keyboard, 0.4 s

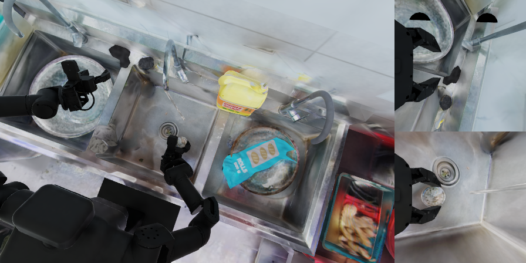R -93 1301 106, 20 84 50, 96 -8 -25, 66. L -468 974 408, -1 74 67, 100 0 2, 85. Camera 1087, 0 99 13, 100 0 0

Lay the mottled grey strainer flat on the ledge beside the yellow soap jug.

R> r12 x7
